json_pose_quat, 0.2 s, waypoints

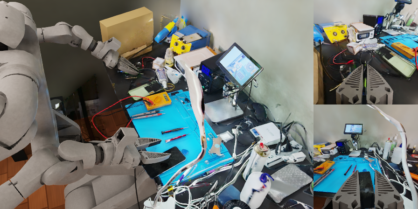R 354 -149 108, 89 13 -44, 14 -99 0, 59. L 414 417 16, 74 -27 -62, -34 -94 0, 11. Camera 142 -705 920, 23 67 -70, 95 -33 0
{"right": {"position": [0.354, -0.149, 0.108], "rotation": [0.038, -0.847, -0.060, -0.526], "gripper": 0.059}, "left": {"position": [0.414, 0.417, 0.016], "rotation": [0.077, 0.886, -0.157, 0.431], "gripper": 0.011}}

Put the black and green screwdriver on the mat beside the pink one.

{"right": {"position": [0.354, -0.149, 0.107], "rotation": [0.037, -0.849, -0.055, -0.524], "gripper": 0.060}, "left": {"position": [0.414, 0.418, 0.016], "rotation": [0.080, 0.885, -0.161, 0.429], "gripper": 0.003}}
